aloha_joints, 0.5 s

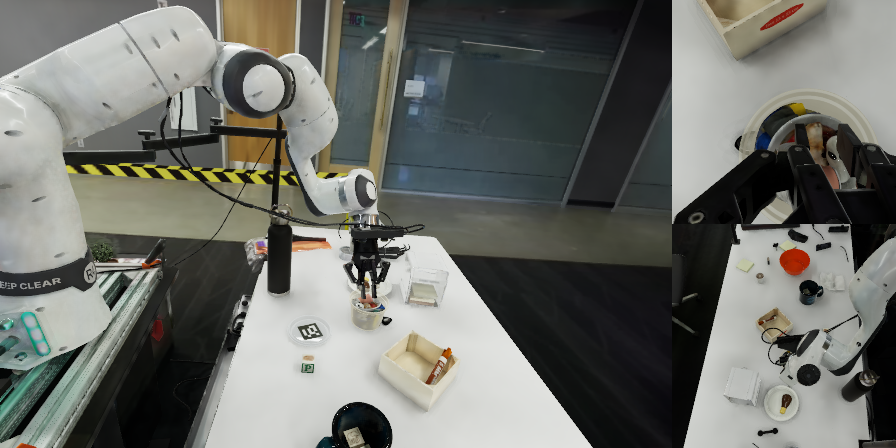R joints 22 59 7 -82 -43 121 -37, 615 205 99, 6 -53 -85, -100 -7 -3, 28. Camera 348 -519 615, 19 90 -38, 98 -16 10
[0.393, 1.033, 0.116, -1.434, -0.749, 2.114, -0.648, 0.31]

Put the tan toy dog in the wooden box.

[0.379, 1.057, 0.115, -1.414, -0.750, 2.118, -0.662, 0.31]
